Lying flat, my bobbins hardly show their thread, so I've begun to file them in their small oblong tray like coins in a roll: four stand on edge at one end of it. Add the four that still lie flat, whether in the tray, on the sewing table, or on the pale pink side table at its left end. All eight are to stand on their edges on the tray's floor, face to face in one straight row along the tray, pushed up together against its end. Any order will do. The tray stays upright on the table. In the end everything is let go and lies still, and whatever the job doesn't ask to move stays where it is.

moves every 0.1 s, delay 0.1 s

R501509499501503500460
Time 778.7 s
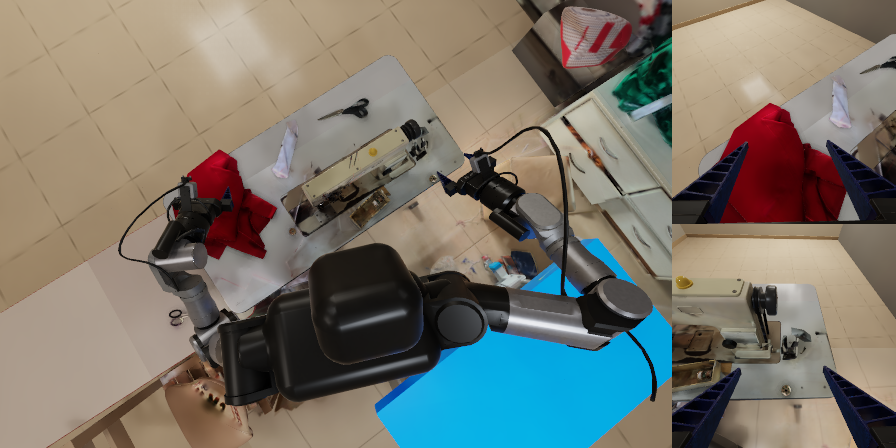C584 R593734319456558569583498555104e632651218 L406736301501560580600502497104e420722191

R502519498501507501460
R501537495502513502460
R501549495503517502464
R499557492503518504477
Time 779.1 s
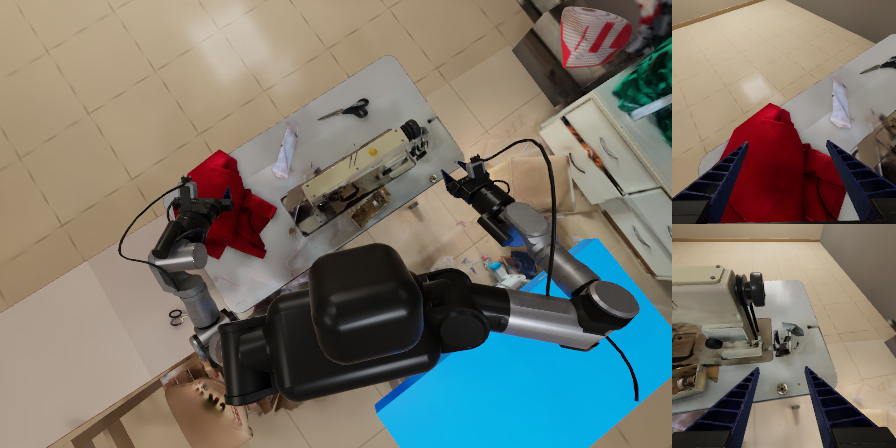C584 R596744319466555576590496543051e631661215 L406736301501560580600502497104e420722191

R499556494504519504491
R501557494503519503500
R500556494503518503500
R501543496503514502500
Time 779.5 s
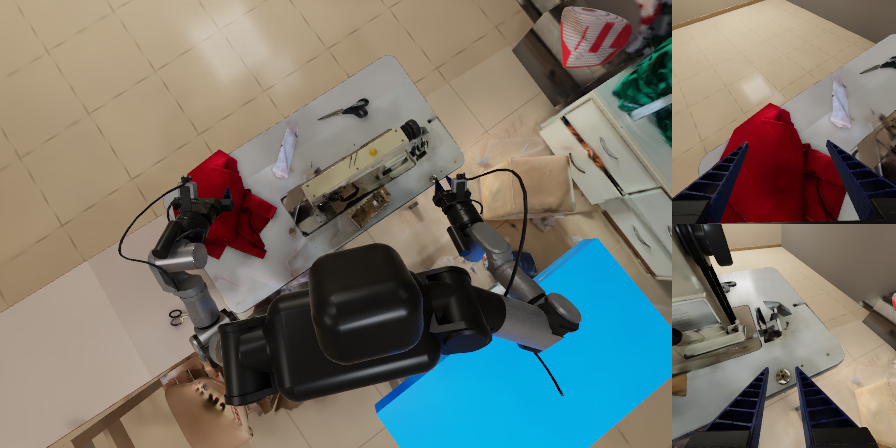C584 R597767316487549586599498517035e625688206 L406736301501560580600502497104e420722191

R501529496501510502500
R502513500501505501500
R500505500
hold
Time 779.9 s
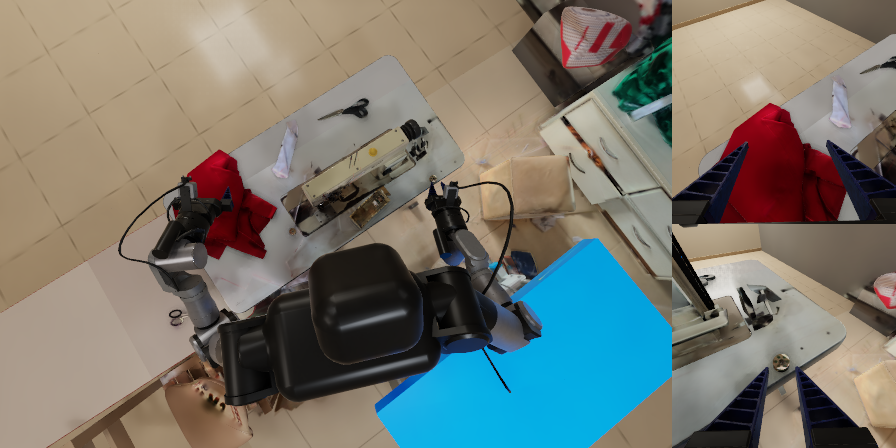C584 R597778315496548588600500505035e615703201 L406736301501560580600502497104e420722191

hold
hold
R500503505
R499507510
R497513513
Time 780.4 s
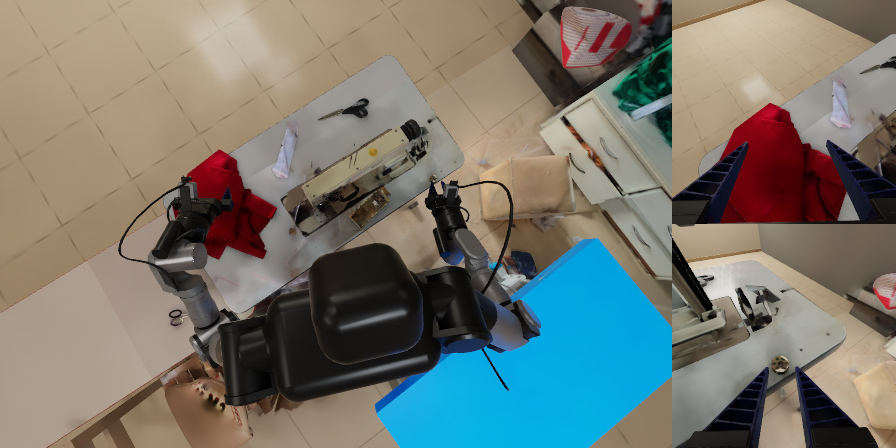C584 R597778316496547588600500505035e614704202 L406736301501560580600502497104e420722191

R497517514
R498513508
R499508502
R499505499
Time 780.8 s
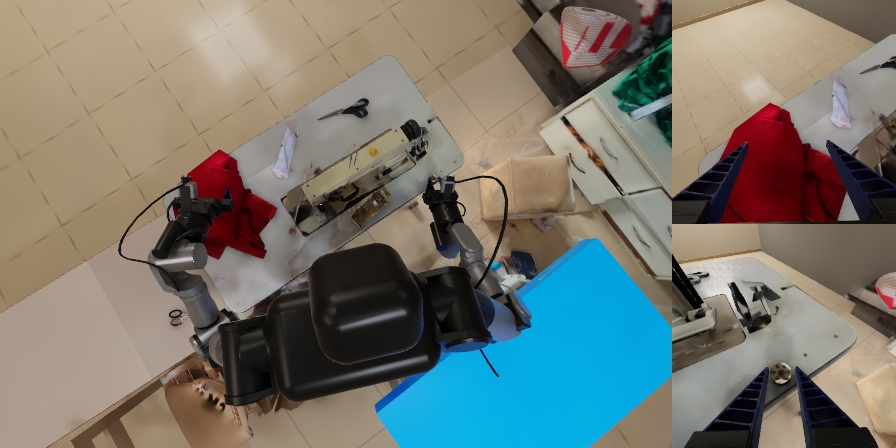C584 R597783321496547588600500505035e612709206 L406736301501560580600502497104e420722191

R500502499
hold
hold
hold
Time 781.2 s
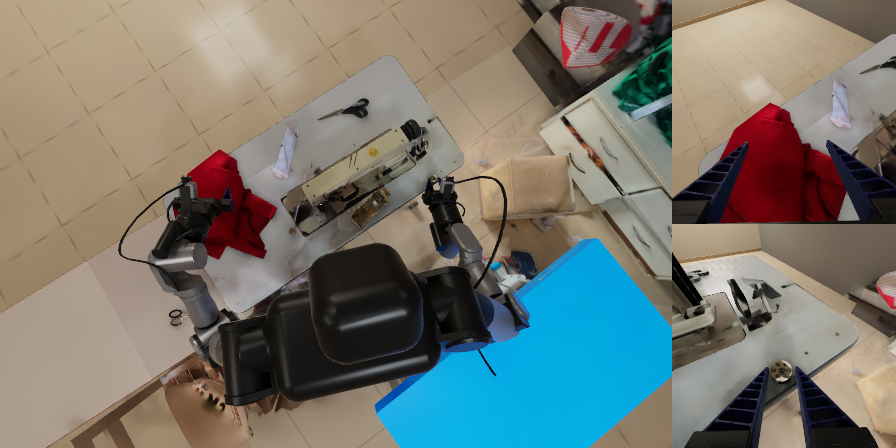C584 R597784321496547588600500505035e611709206 L406736301501560580600502497104e420722191

hold
R500502499
R500503500
R500503500
R499503501
R499503501
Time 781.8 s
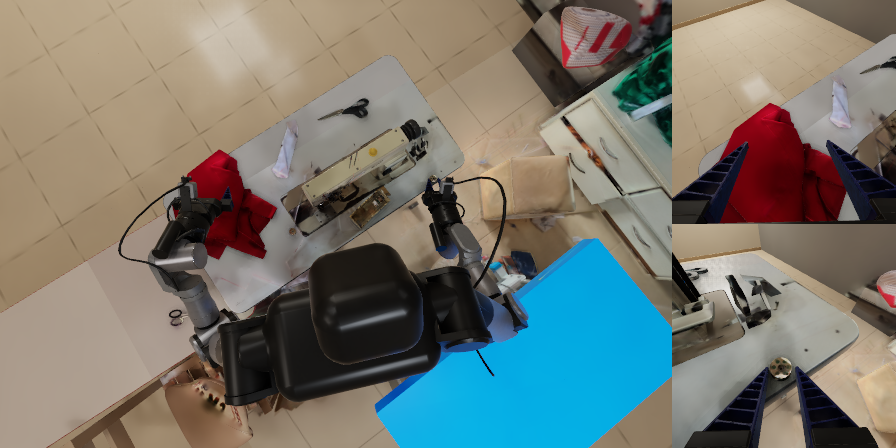C584 R597785320496547588600500505035e611710206 L406736301501560580600502497104e420722191

R500503501
R500504500
R500500500
R500500500
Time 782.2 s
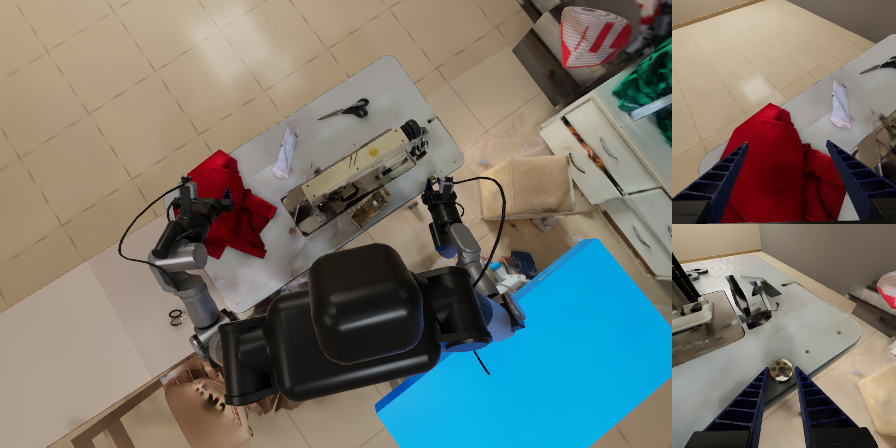C584 R597785321496547588600500505035e610711206 L406736301501560580600502497104e420722191

hold
hold
hold
R499501500500500500487
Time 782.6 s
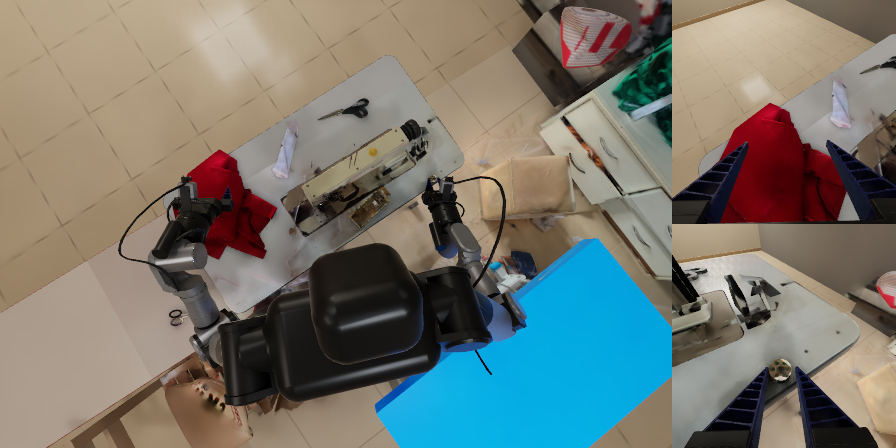C584 R597785321496547588600500505035e610710206 L406736301501560580600502497104e420722191

R499501500501500500487
R500500500500500500492
hold
hold
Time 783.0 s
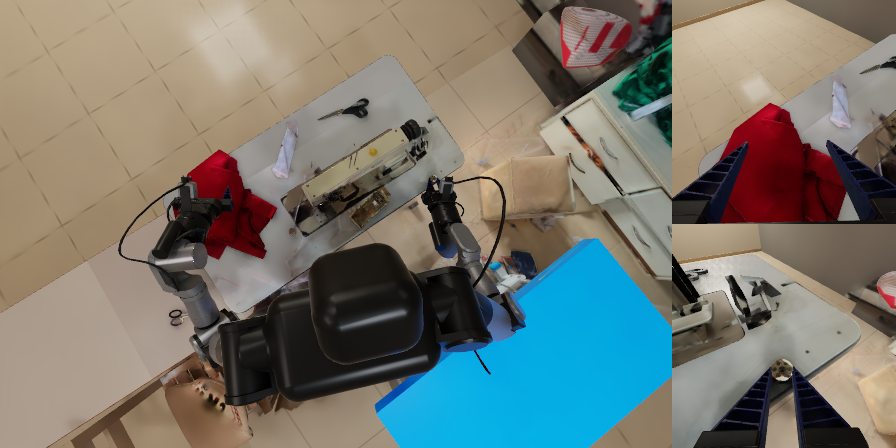C584 R597785321496547588600500505026e610711206 L406736301501560580600502497104e420722191

hold
R498495499499501501507
R497489498498502502500
R489487496490508508500
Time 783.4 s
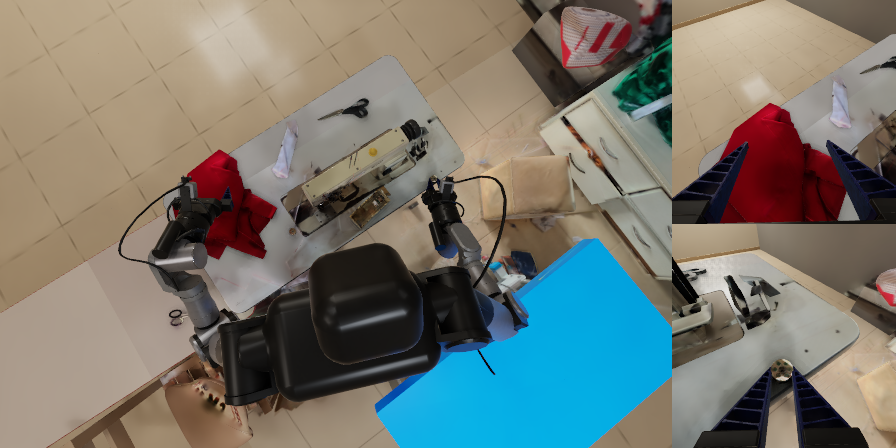C584 R597784321497548587600501503026e614707210 L406736301501560580600502497104e420722191

R482490492481515514500
R472490492477517517500
R470493490476518519500
R471494491476519519500
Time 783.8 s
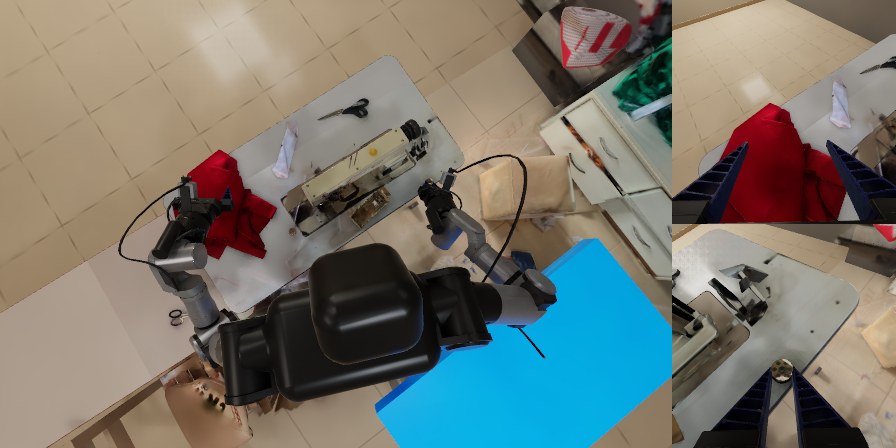C584 R590782316503571570595520475026e622697222 L406736301501560580600502497104e420722191

R474494492475520519500
R474493493475521519500
R477493495476521518500
R477494494476521519500
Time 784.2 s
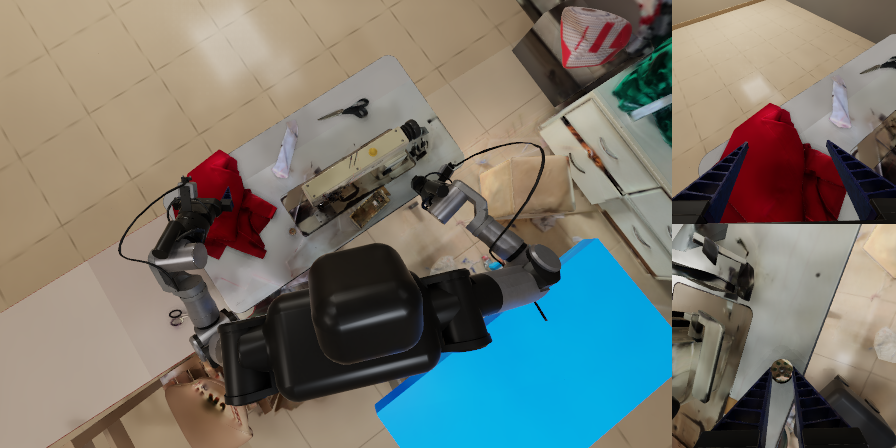C584 R578781310495593537574529439026e622694238 L406736301501560580600502497104e420722191

R478495494475522519500
R479496493474522519500
R478496494475522519500
R481499494478520516500
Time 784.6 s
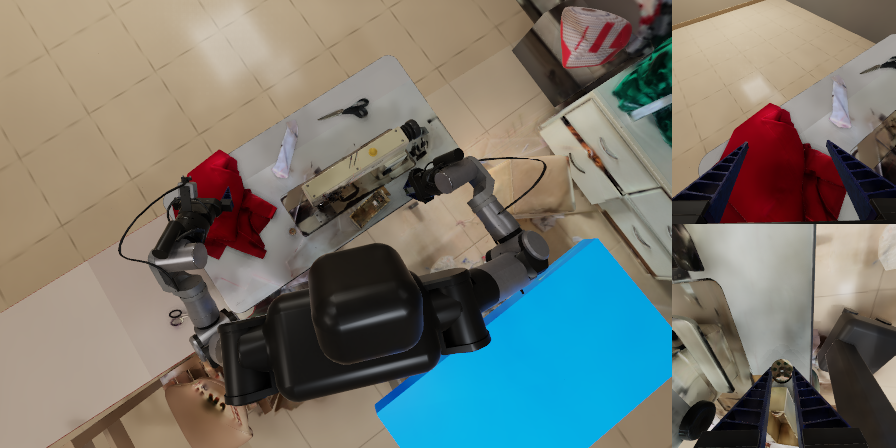C584 R568780306473596505542517411026e617697247 L406736301501560580600502497104e420722191

R484502494480517514500
R492507497488510508500
R498512501496504503500
R499509501
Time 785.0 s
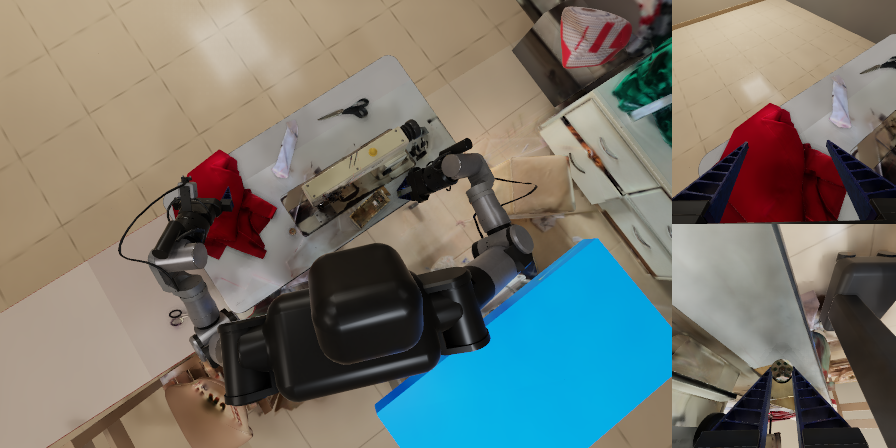C584 R562782304457590491522501402026e612702251 L406736301501560580600502497104e420722191

R500505500
hold
hold
hold
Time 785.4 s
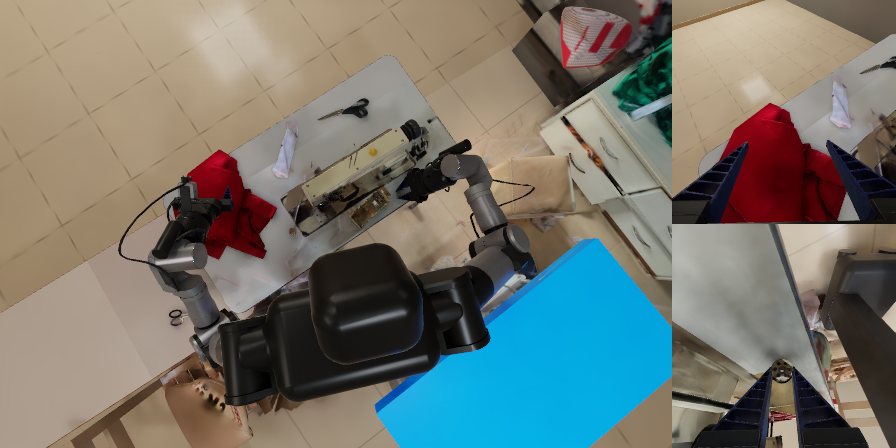C584 R562784304456590491521500402026e610703252 L406736301501560580600502497104e420722191

hold
R501499500500500500514
R501499500500500500509
R500493500
R500487500500501499500
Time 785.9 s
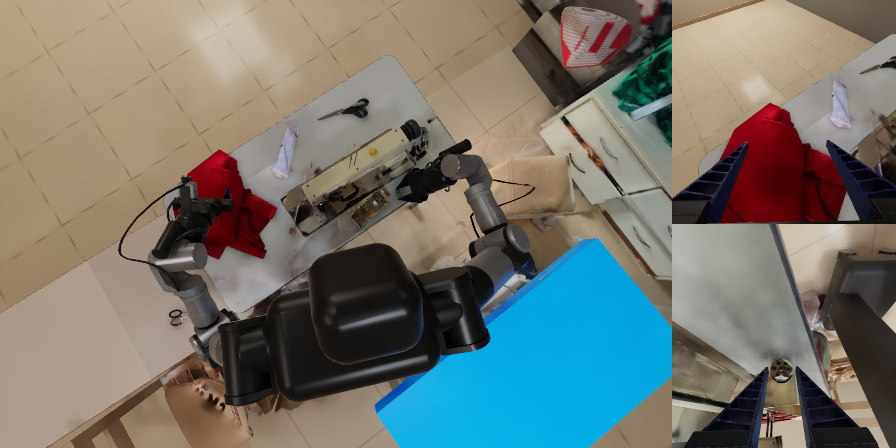C584 R562784304457590491522500402035e611703251 L406736301501560580600502497104e420722191

R500484501499513498500
R500484500498524496500
R501491498497533494500
R499495498497538494500
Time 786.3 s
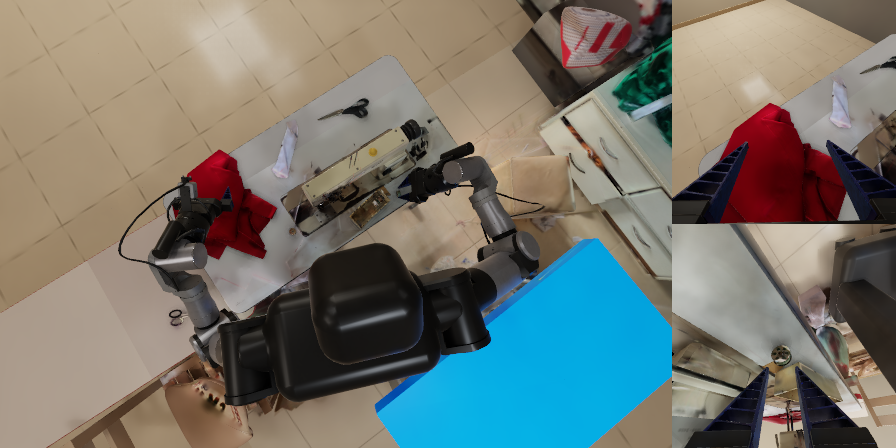C584 R562778304460592499495497400035e615700246 L406736301501560580600502497104e420722191

R498497496496540494500
R498497497496538494500
R497497499498524497500
R496497497498524497500
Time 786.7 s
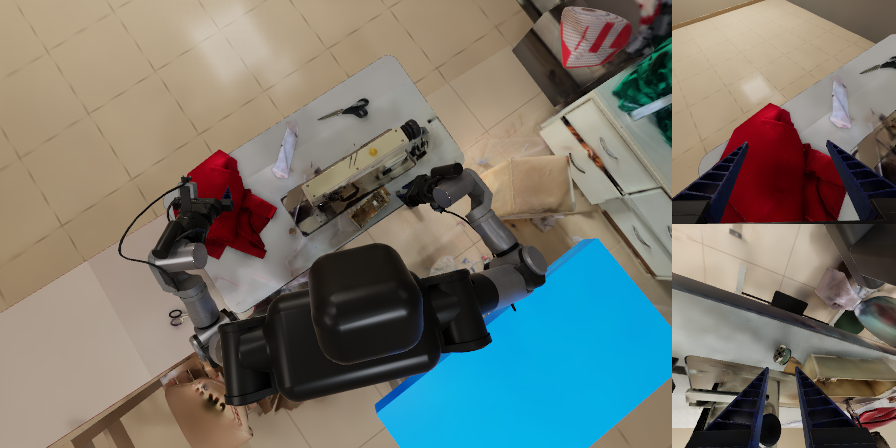C584 R562778304472595513443494418035e618701237 L406736301501560580600502497104e420722191

R501497499497537493500
R496497497496539494500
R495498498496538495500
R496505499498527496500
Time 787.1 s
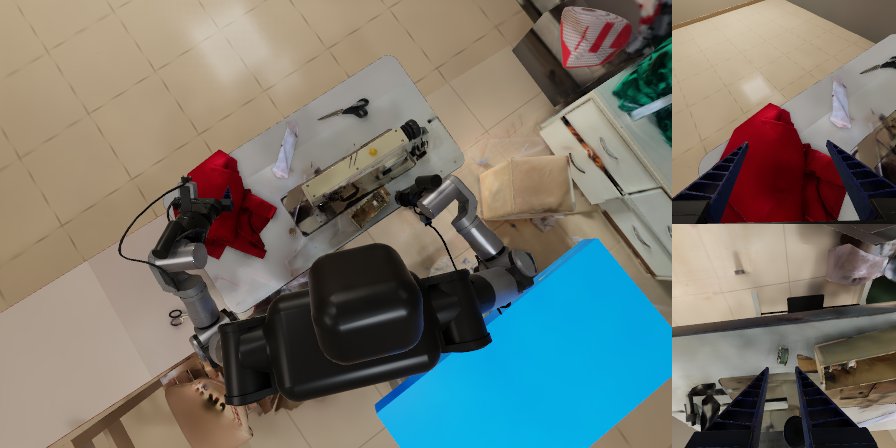C584 R563777304490598518409498459035e614707236 L406736301501560580600502497104e420722191

R495512499499514498500
R499513498498506499500
R500510499
R500505500
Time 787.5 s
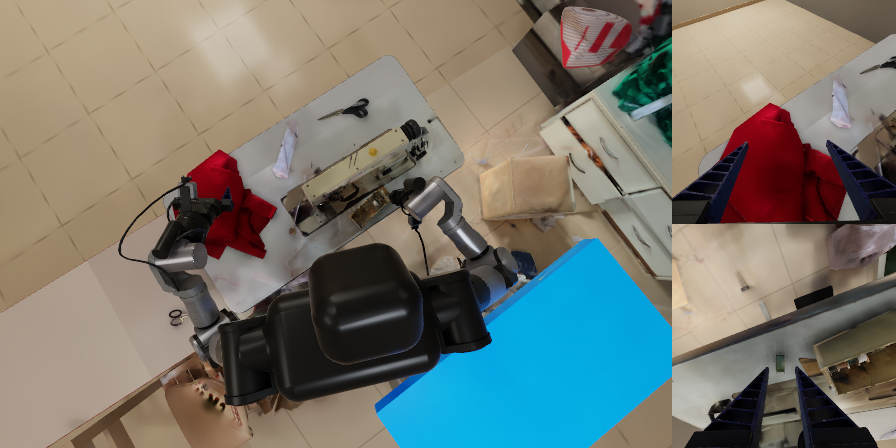C584 R562781303496598518402500478035e608713236 L406736301501560580600502497104e420722191

hold
hold
hold
hold
R500500500500500500474
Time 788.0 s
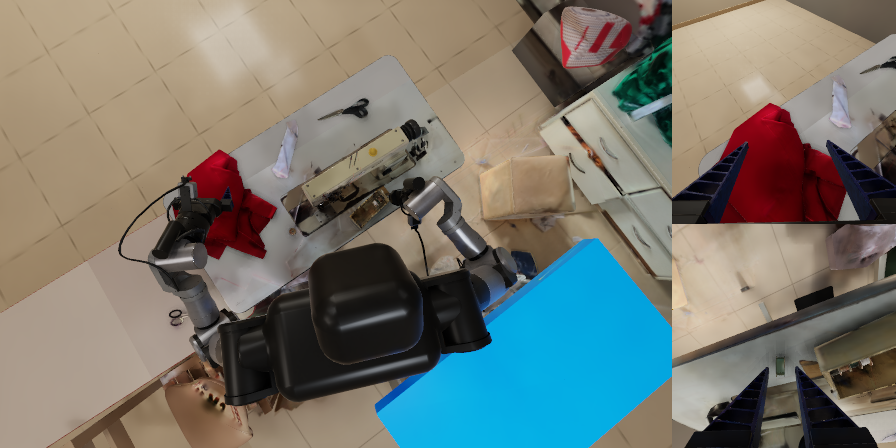C584 R562782303496598517402500478035e608713236 L406736301501560580600502497104e420722191

R500500500500500500474
R500500500500500500486
hold
hold
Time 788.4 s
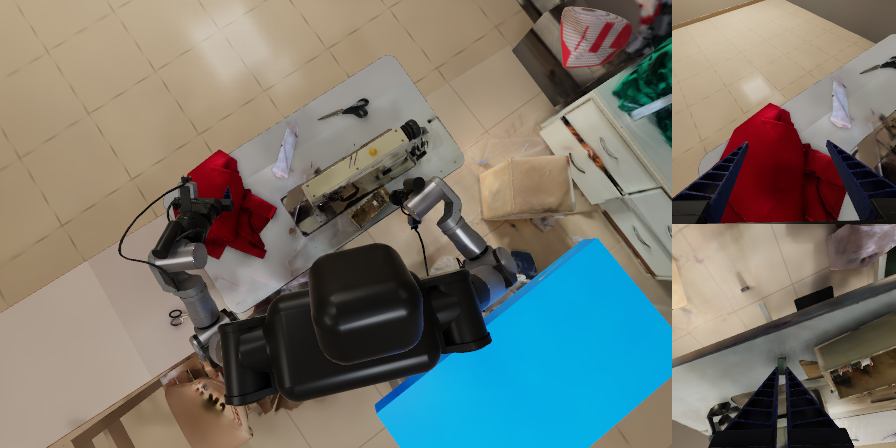C584 R562782303496598517402500478010e608713236 L406736301501560580600502497104e420722191

hold
R499493499
R499486499501499500500
R491471498502492498500
R485461495503487496500
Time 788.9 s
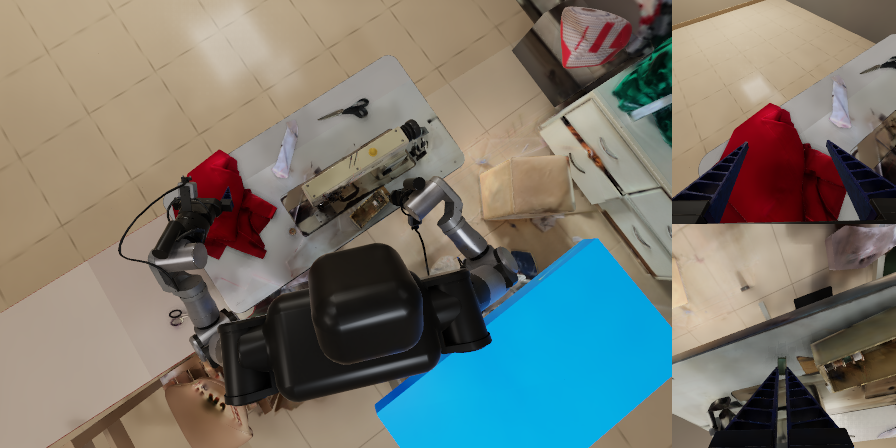C584 R561778302497598518403501476010e608712238 L406736301501560580600502497104e420722191

R471465490504481496500
R464476483504477495500e499490524
R458493478503476495500e494494525
R457505476502476495500
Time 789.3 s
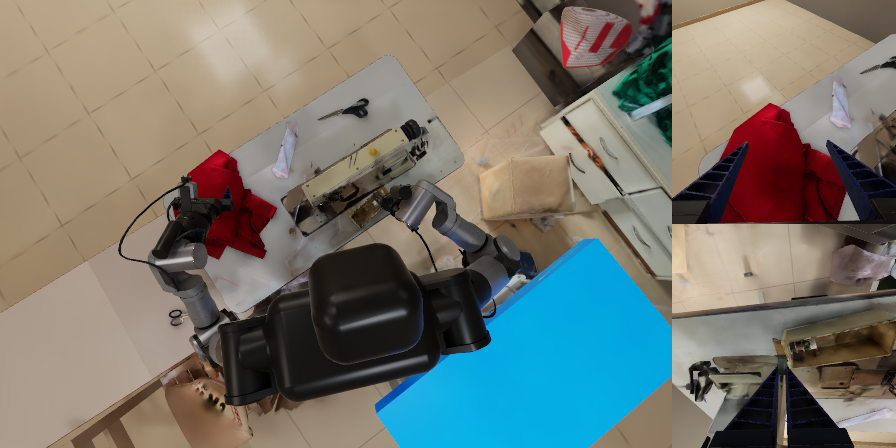C584 R550766298498598522413509451010e607710245 L406736301501560580600502497104e420722191

R467509479501481496500
R478507486501487497500
R490504493500494498500e497497509
R496501497e501495507
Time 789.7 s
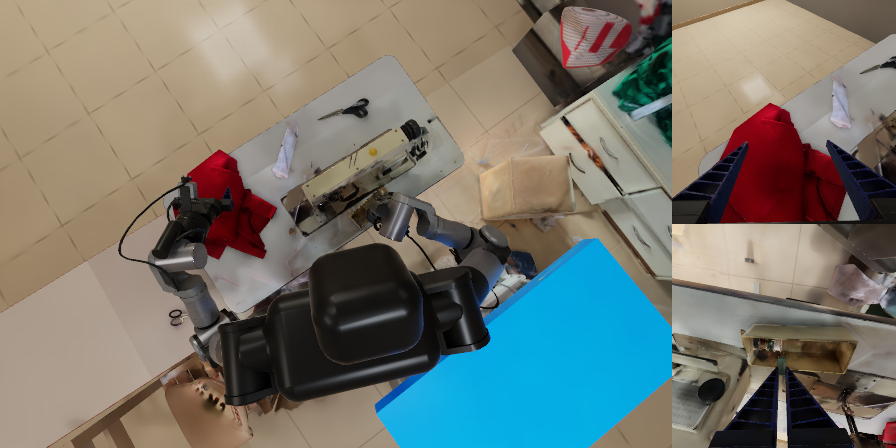C584 R538769291498597523428514432010e603711250 L406736301501560580600502497104e420722191

R501500502
hold
hold
hold
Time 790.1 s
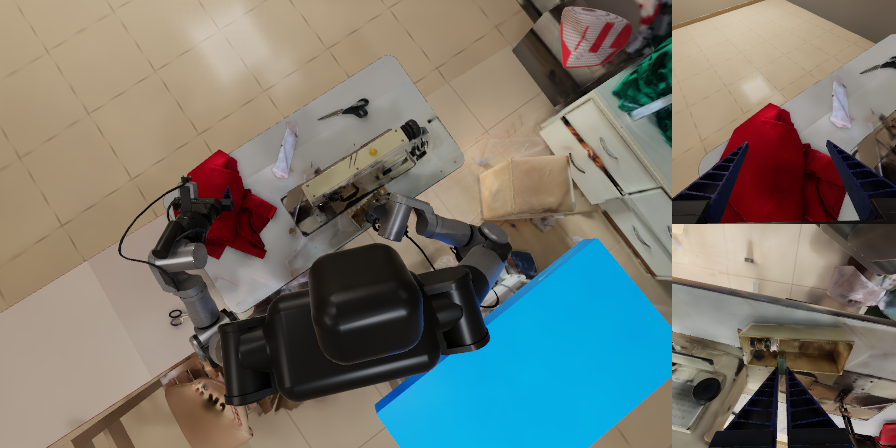C584 R537769291498597523428514432010e602711252 L406736301501560580600502497104e420722191

hold
R499506499504500497500
R498512499507500494500
R497522495506500493500
R499528498506500493500e487509500
R501523498503500495500e494503502
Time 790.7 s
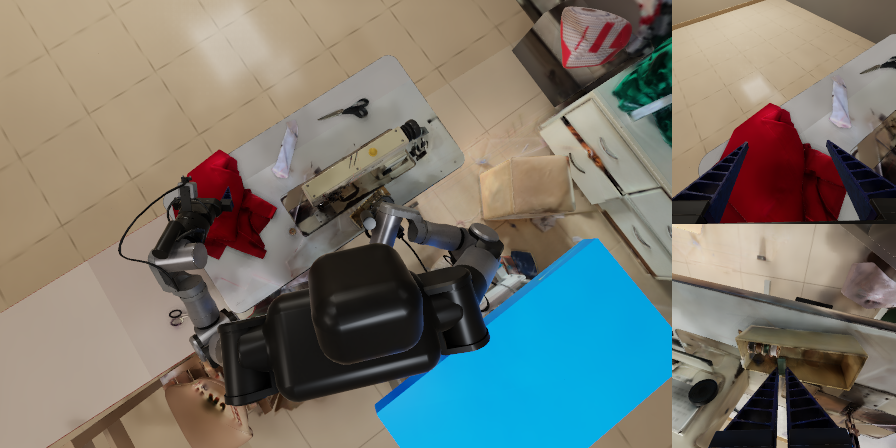C584 R537775291506595532430527434010e599714251 L406736301501560580600502497104e420722191

R502514501
R502506504
R503503502
R502501501
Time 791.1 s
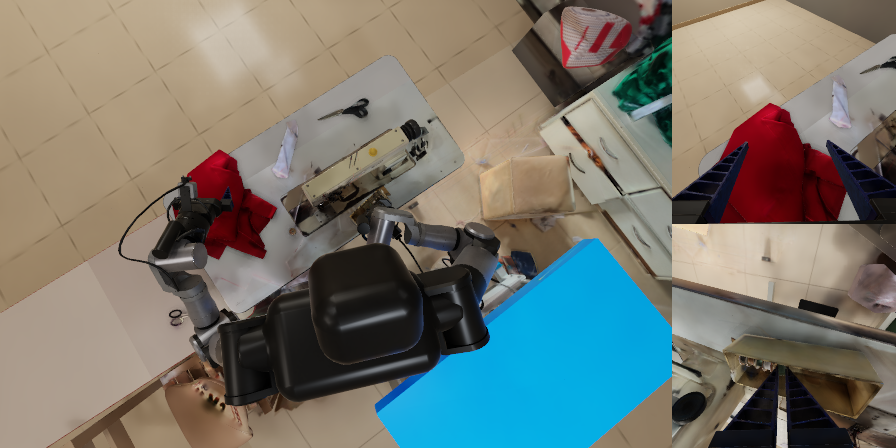C584 R537781292509594533431530434010e598714251 L406736301501560580600502497104e420722191

hold
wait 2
R501500500499500500506
R501500500499500500506
R501497501
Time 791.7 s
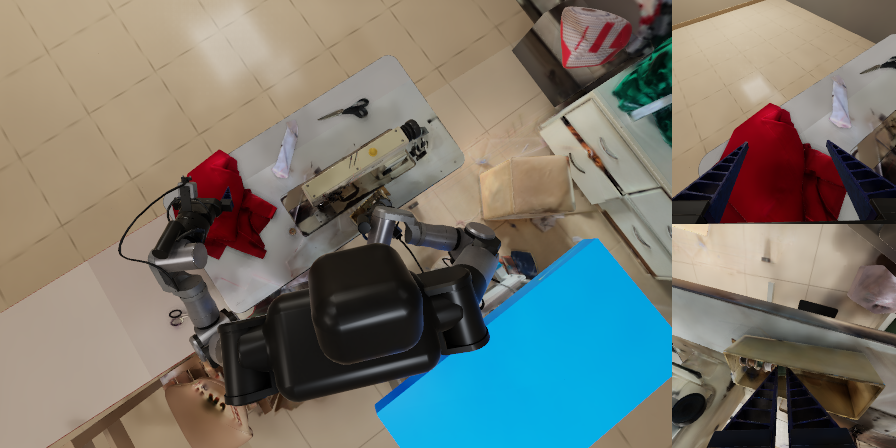C584 R538781291509594533431529434014e598714251 L406736301501560580600502497104e420722191

R500495501
R499487500500500501500
R499479500499500502500
R497476501492500509500e516481512
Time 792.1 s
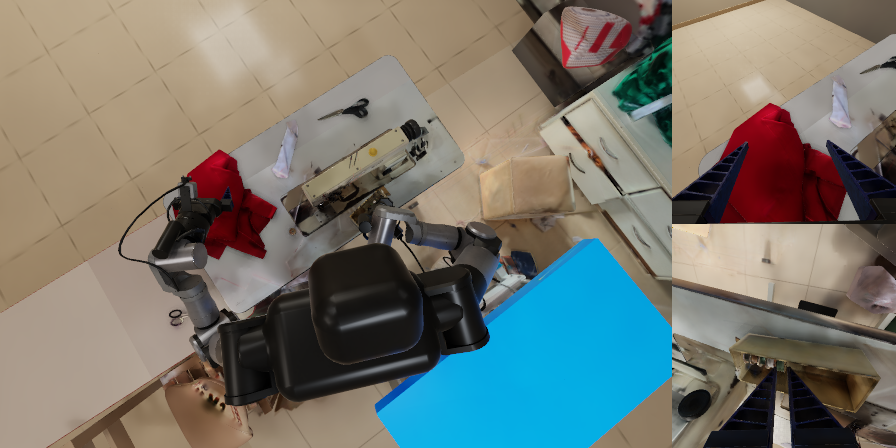C584 R538778291509594532430529434016e599713252 L406736301501560580600502497104e420722191

R494475502486500516500e526472510
R497479507489501514500
R498487505491501511500
R500495501495500506500
